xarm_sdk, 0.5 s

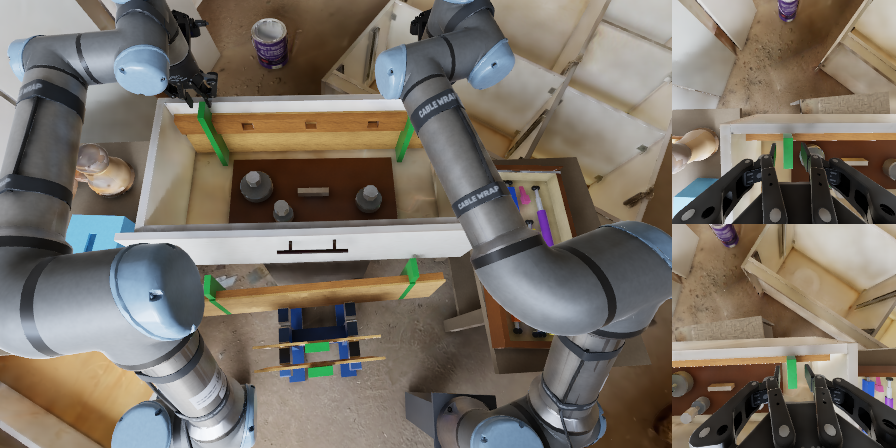R 762 -188 798, 11 1 -99, 7 -100 0, 42. L 721 346 796, 10 1 -99, 7 -100 0, 42. Camera 148 6 1476, 37 -1 -93, 4 -100 2
right.set_servo_cartesian([761.7, -188.0, 798.2, 179.9, -6.3, 4.0])
right.set_gripper_position(409)
left.set_servo_cartesian([720.5, 346.2, 796.4, 179.9, -6.0, 4.2])
left.set_gripper_position(406)

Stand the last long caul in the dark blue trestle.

right.set_servo_cartesian([765.3, -188.2, 770.7, 179.9, -6.3, 4.0])
right.set_gripper_position(408)
left.set_servo_cartesian([722.7, 345.9, 769.1, 179.9, -6.0, 4.2])
left.set_gripper_position(408)
